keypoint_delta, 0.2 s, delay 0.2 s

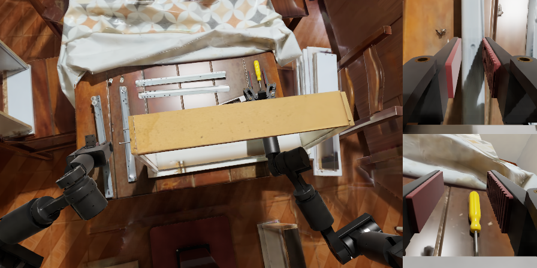R 273 911 459, -4 26 96, 96 -26 11, 44. L -256 950 199, -9 92 39, 98 0 21, 21. Camera 994, 8 97 25, 100 -8 0

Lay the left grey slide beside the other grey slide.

R500500500496502499504499500 L496523535484499497525499507
